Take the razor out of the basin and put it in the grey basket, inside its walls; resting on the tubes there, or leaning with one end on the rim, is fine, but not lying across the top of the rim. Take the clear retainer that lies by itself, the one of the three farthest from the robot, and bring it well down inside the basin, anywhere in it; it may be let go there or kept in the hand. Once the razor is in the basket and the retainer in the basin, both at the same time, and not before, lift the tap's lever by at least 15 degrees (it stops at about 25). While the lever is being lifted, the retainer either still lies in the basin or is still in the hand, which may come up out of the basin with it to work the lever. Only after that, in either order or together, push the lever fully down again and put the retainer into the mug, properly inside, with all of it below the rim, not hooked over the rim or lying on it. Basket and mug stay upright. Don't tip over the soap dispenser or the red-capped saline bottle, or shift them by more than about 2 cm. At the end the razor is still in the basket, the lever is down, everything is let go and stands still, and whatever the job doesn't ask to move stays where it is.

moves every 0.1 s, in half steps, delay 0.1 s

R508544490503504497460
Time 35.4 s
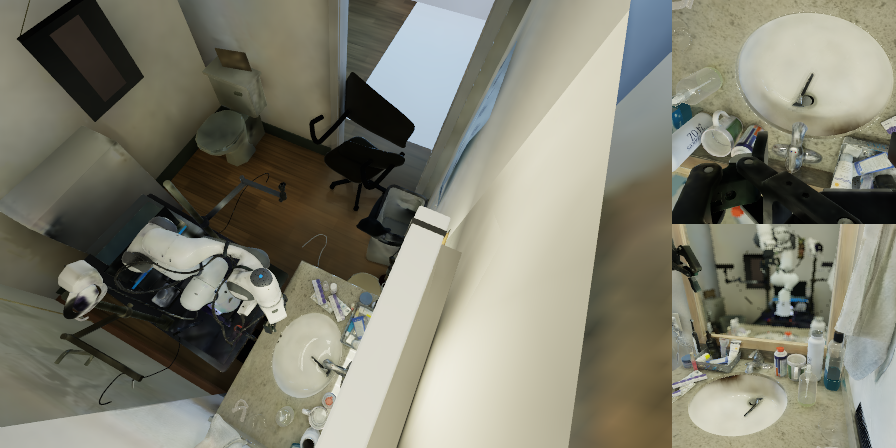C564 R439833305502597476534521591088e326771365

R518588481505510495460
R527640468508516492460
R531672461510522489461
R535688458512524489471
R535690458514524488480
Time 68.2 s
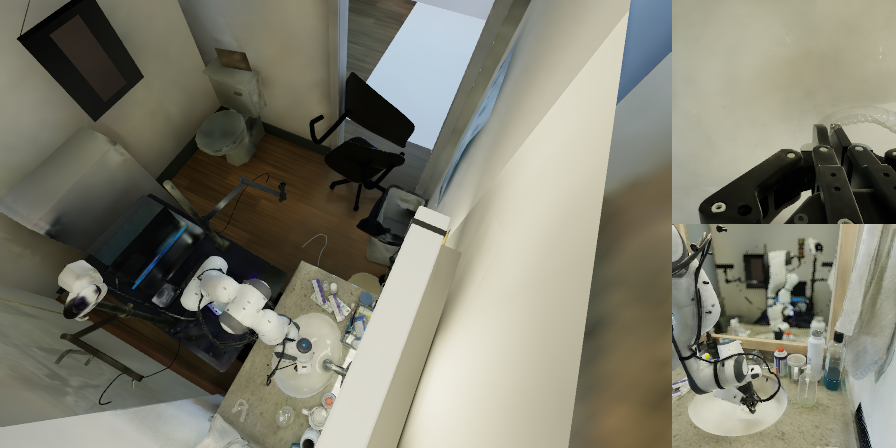C564 R454964270492598482567519572008e412805315

R500516500
R498516500
R498514500
R500508498
hold
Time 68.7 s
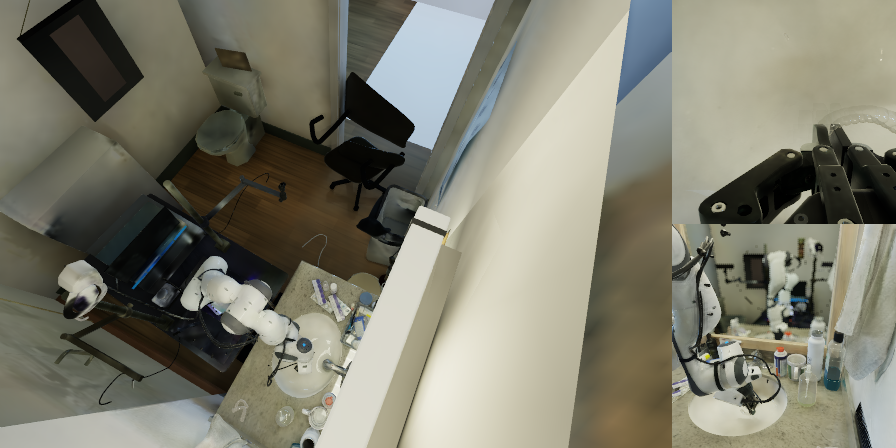C564 R454966270492598482566519573008e412806315

R501498496
R500496498
R498496500
hold
hold
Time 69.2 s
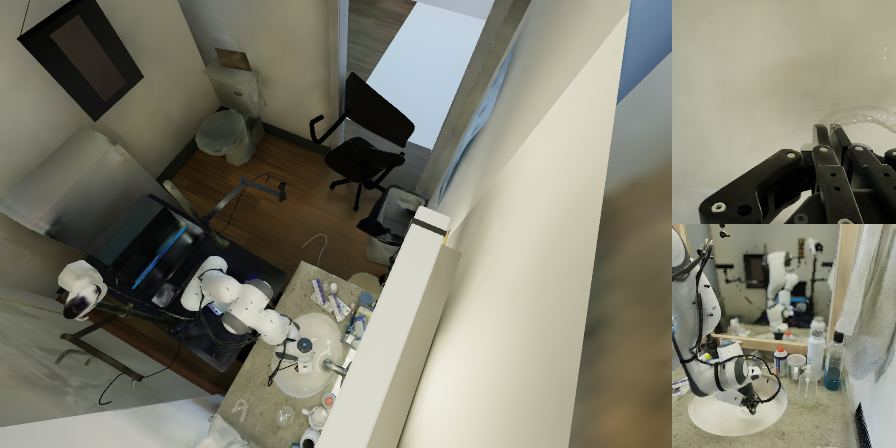C564 R454967270492598481565520573008e413807315

hold
hold
hold
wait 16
R505480503500480500492
R510460508498460500492
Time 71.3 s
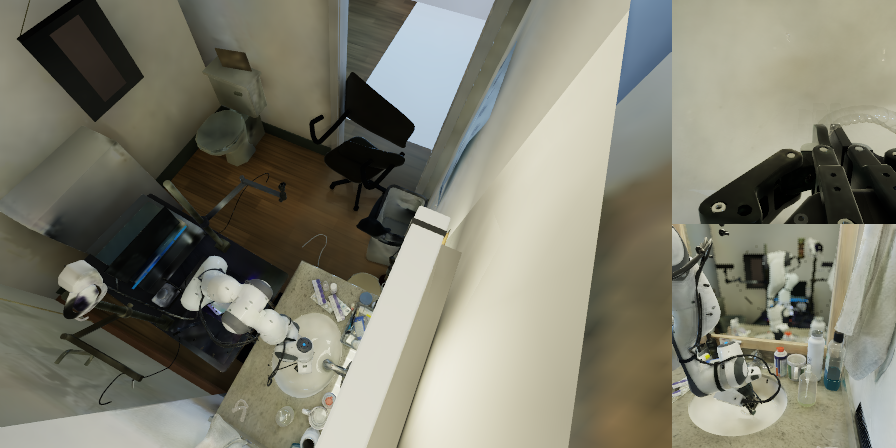C564 R454966270492598481565520574008e412806316

R513436511494440501492
R512418514492428502492
R510408516492420502492
R511404518493418504492
R510404516493416504492
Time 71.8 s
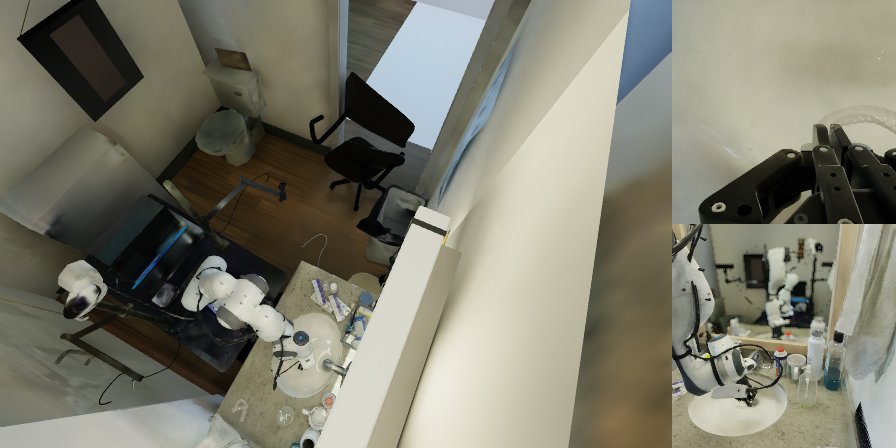C564 R457955272500597476534523591008e409799319

R512406514492416502492
R514408513490414502492
R515410511490414502492
R518410508490416502492
R522410507492416502492
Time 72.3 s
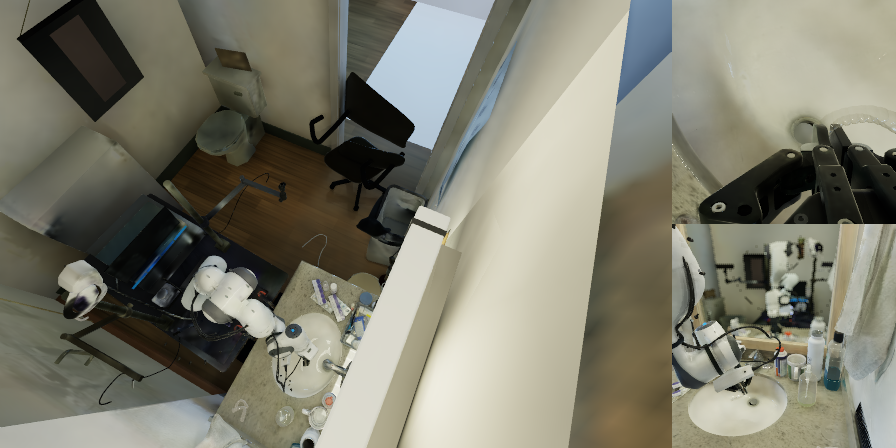C564 R461939276512596474484528595008e399788322

R526410506492414502492
R526410506492414502492
R531416500490420502492
R536422495490426502492
R549448483493444504492
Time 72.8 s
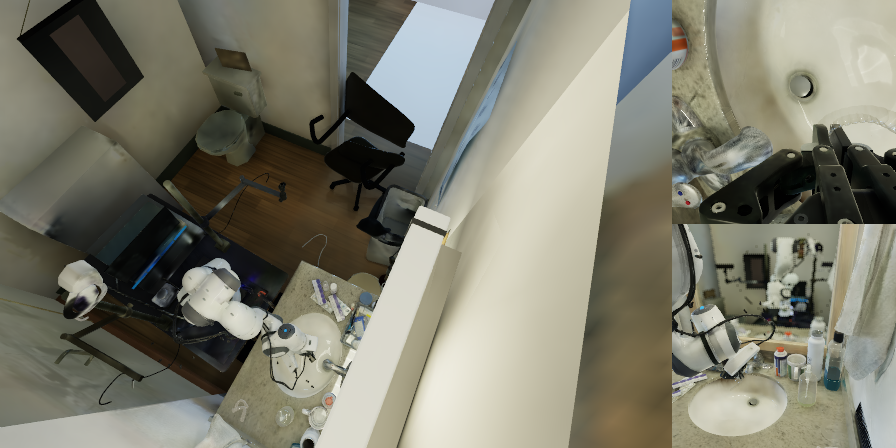C564 R467924278526594479440532573008e386781318

R559470473493458506492
R567494464497476505492
R576508458499486504492
R573516461501494504492
R565520465
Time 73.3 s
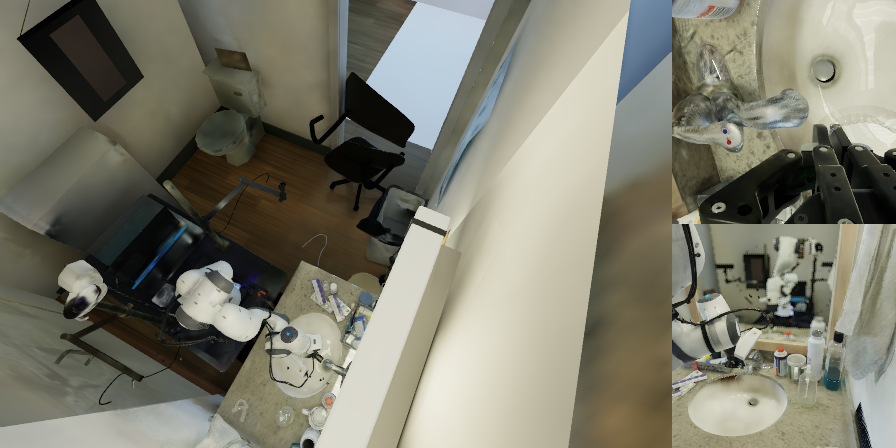C564 R476917275529594481426535557008e382780315

R556518467
R552514470
R548510471
R548504471
R547500474
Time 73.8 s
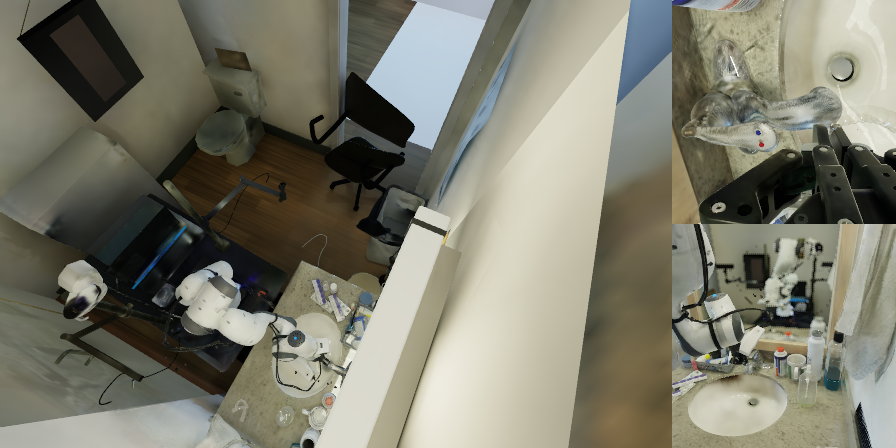C564 R482918272529594481425534557008e385784312

R547496474
R547488474
R545482472
R545478472
R552472468
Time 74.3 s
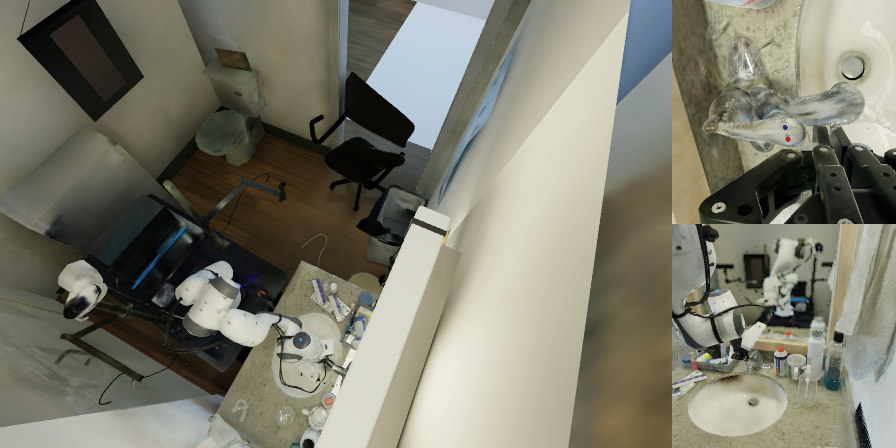C564 R487916270527594481425533557008e386784311

R548476469
R543484473
R535496477
R530504478
R526506481
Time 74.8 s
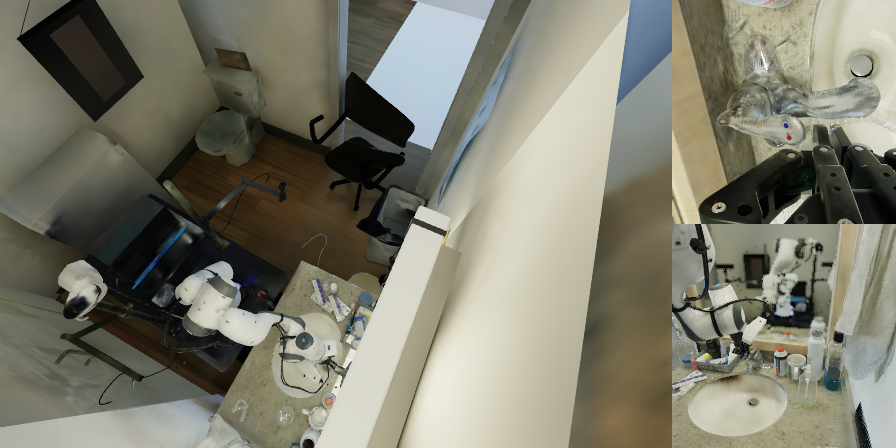C564 R490912268528594480425534557008e386784311

R526508481
R524508482
R524508482
R506508490
R485506500
R471512507
R459518517
R474518511
R492516502
R514506488
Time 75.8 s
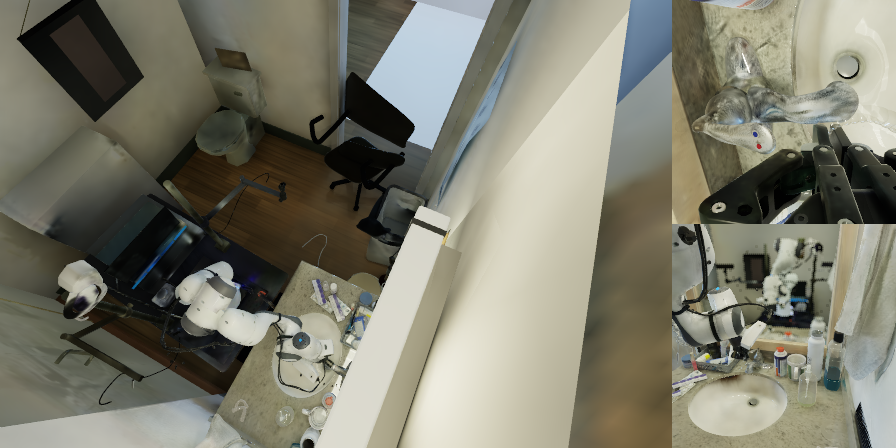C564 R485915271527595482425532557008e385784311

R528500481
R538498478
R545496474
R549496473
R548498471
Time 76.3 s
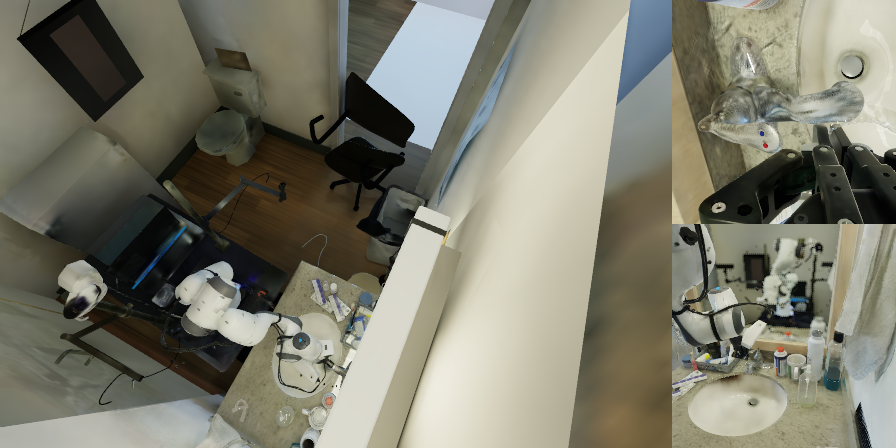C564 R487914269528594482425533557008e385784311

R547494472
R547490474
R538494480
R533498483
R526504487
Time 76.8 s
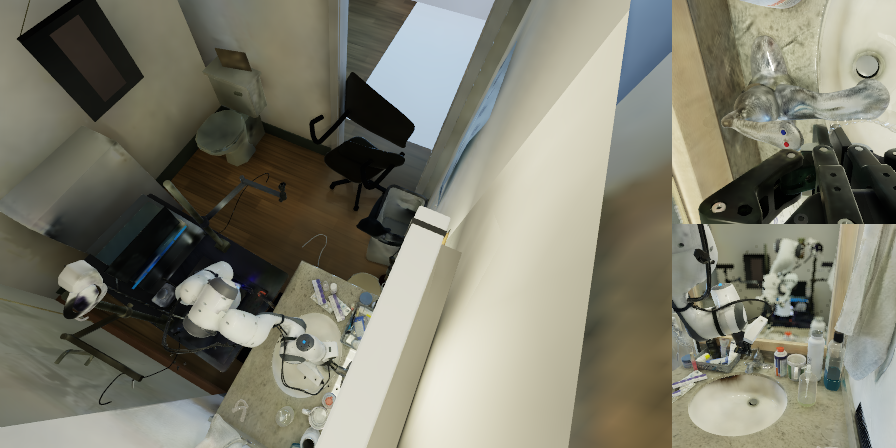C564 R491911267529594481425534557008e386785310

R522508488
R522508488
R520506491
R516504492
R509502496
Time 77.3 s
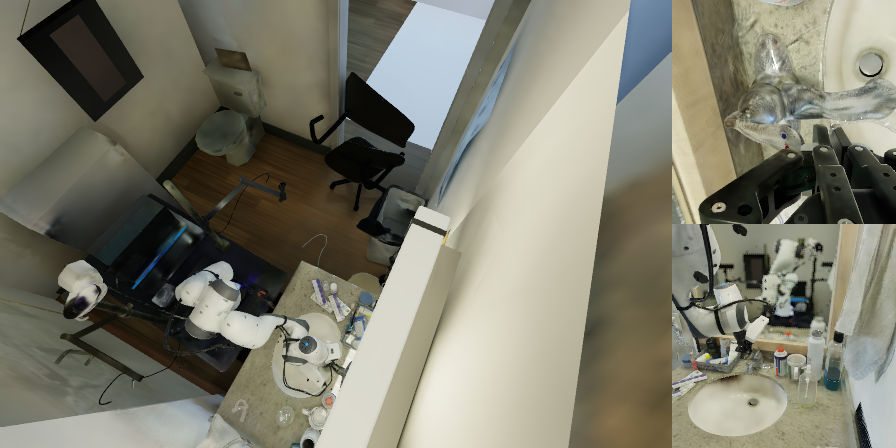C564 R493912266528594482425533557008e387786309

R503500497
hold
R496496501
R497496503
R497496503
R497496503
R494496501
R494496501
R494496501
R494496501
R494496501
R494498501
R494498501
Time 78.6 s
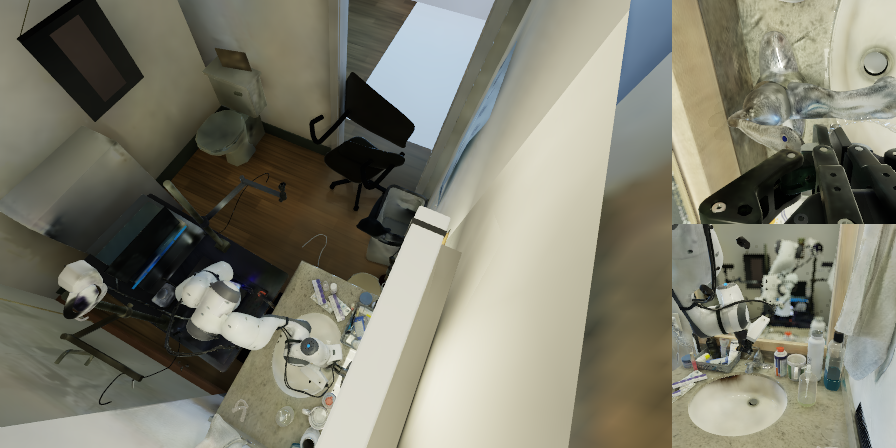C564 R495912265528594483425533557008e388787308

R494500501
R495500503
R495502503
R496502501
hold
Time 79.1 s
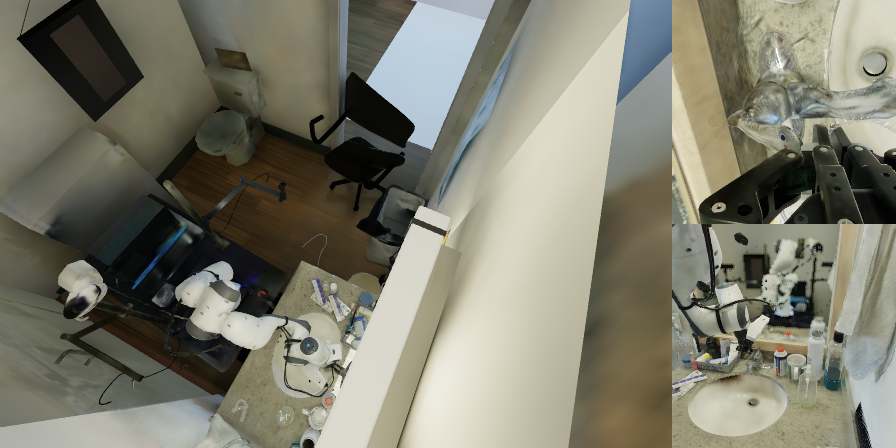C564 R494912265528594482424533557008e387787309

hold
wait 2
R469494501500502498492
R438486507497506497492
R416472476492516494492
R406458445487524489492
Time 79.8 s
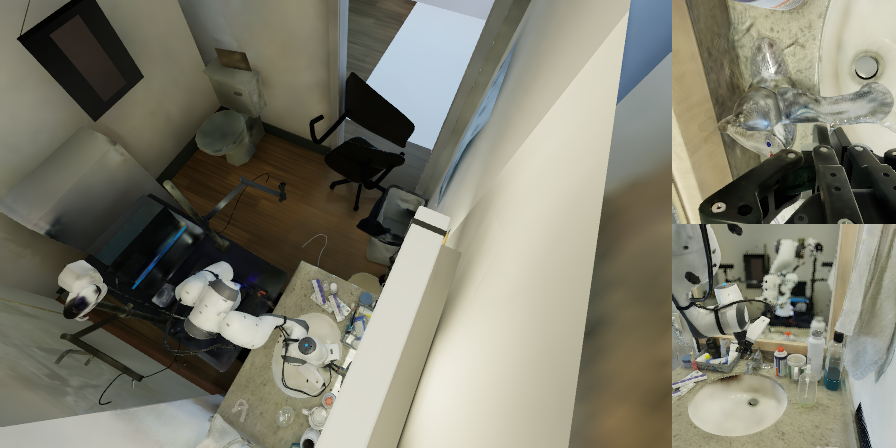C564 R490912265527595482425532558008e386785310

R405448419484532487492
R409444407482534486492
R422450402482536484492
R436456401482536484492
R459468393482536484492
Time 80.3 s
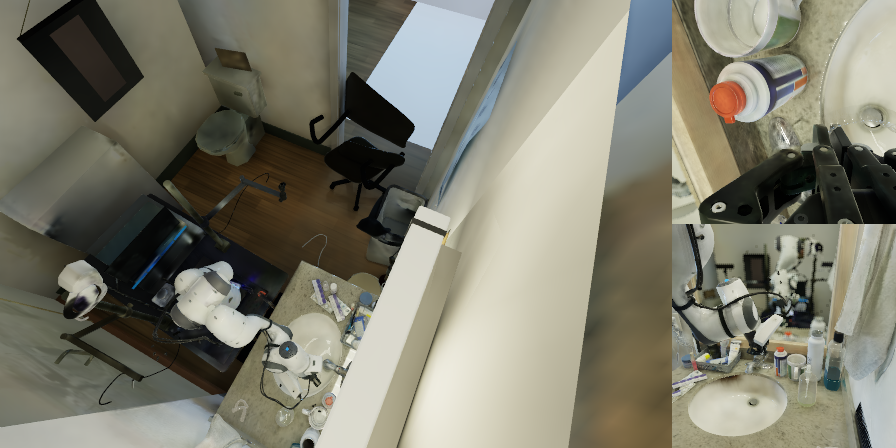C564 R472904248526591467440542568008e379779316

R479480386482534484492
R506492377482534484492
R526504368482532484492
R547518375484526487492
R559532384487518489492
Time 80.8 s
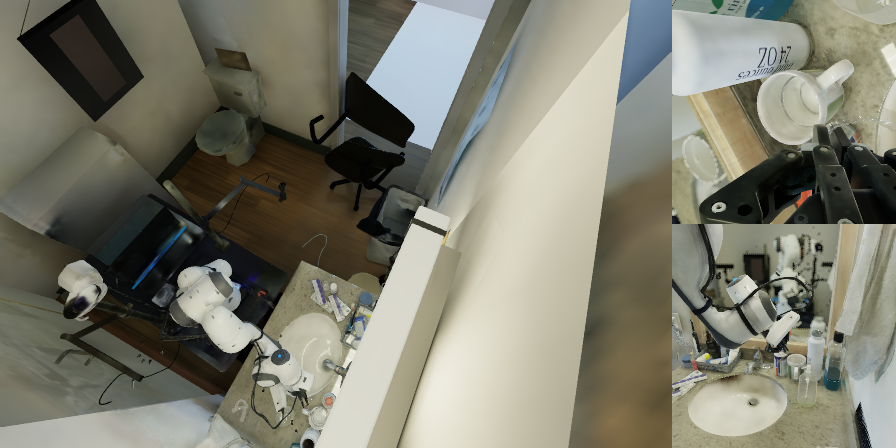C564 R464897226522584451462554575008e380779316

R568542400492510492492
R571544414493506496492
R573544428495502497492
R569542437
R555536455
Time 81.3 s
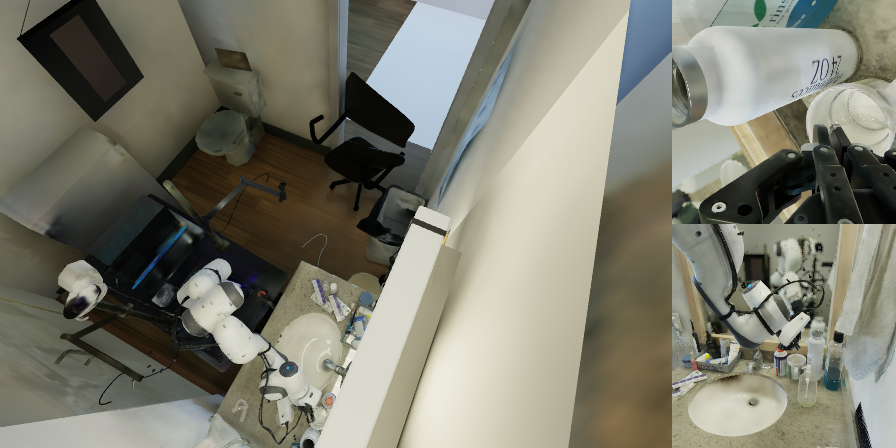C564 R471900212521581445470559575008e388787309

R542530469
R530524480
R521520484
R517520487
R516520490
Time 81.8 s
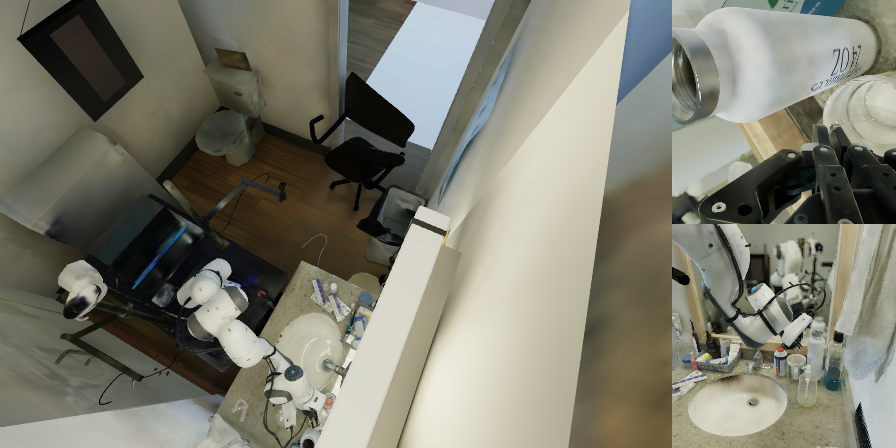C564 R475902208521581445471559575008e391791306

R514520490
R511516493
R507508494
R503502497
hold
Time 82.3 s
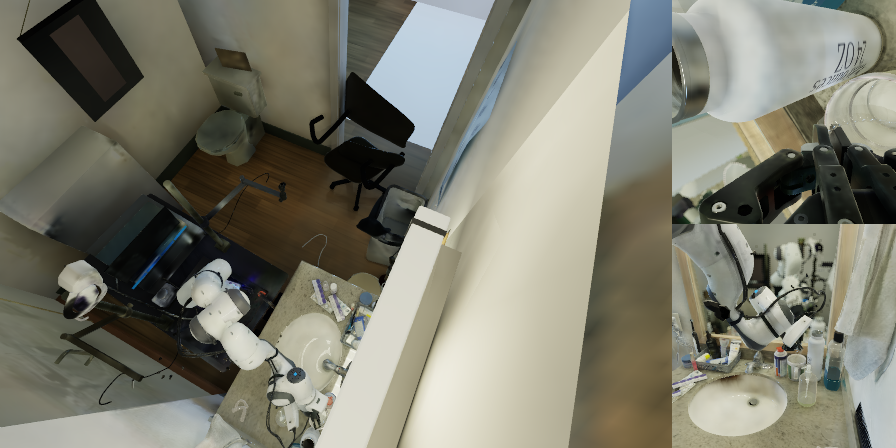C564 R477905207522581445470559575008e393794304

R499494502
R497496503
R497496503
R497496503
R497496503
R497496503
R497496503
R497496503
R497498505
R497498505
R495500505
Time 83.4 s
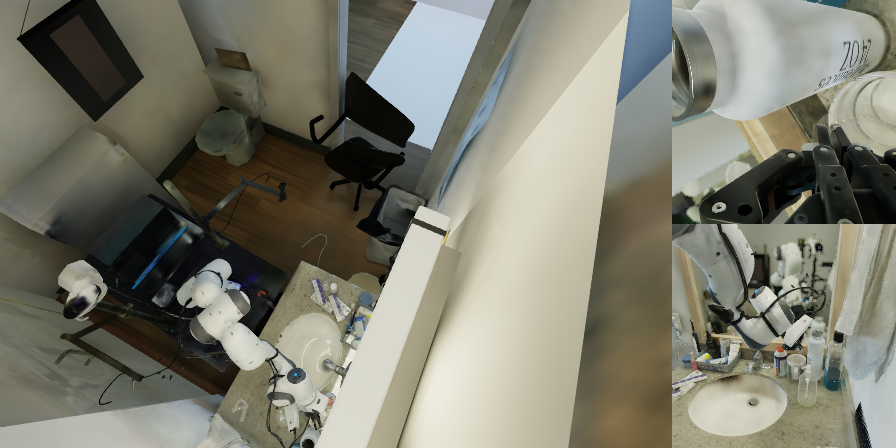C564 R477905207522581445470559575008e393794304

R495500505
R495502505
R497502505
R497500505
hold
hold
